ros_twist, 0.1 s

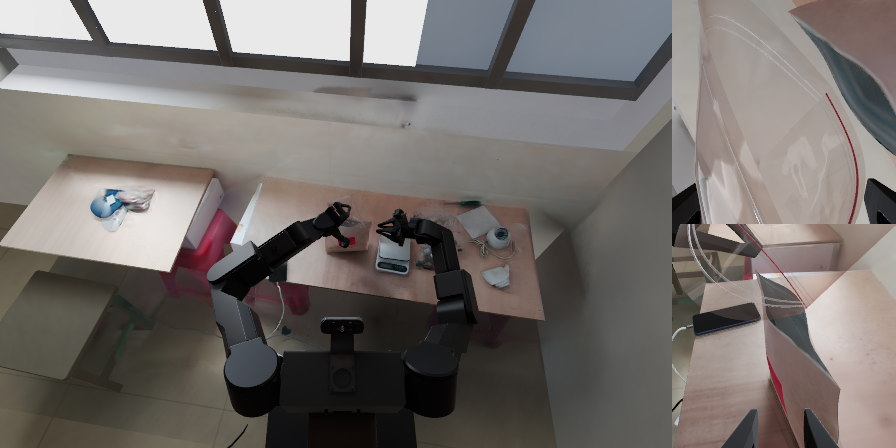R 557 -142 249, 28 90 -34, 95 -30 -1, 22. L 582 -3 304, 70 -54 -47, -13 54 -83, 78. Camera -158 6 1367, 55 1 -84, 1 -100 -1

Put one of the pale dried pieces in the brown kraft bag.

right_twist: {linear: {x: 0.000, y: 0.000, z: 0.000}, angular: {x: 0.00, y: 0.00, z: 0.00}}
right_gripper: {position: 0.023}
left_twist: {linear: {x: 0.048, y: 0.123, z: 0.023}, angular: {x: -0.56, y: 0.10, z: 0.28}}
left_gripper: {position: 0.042}
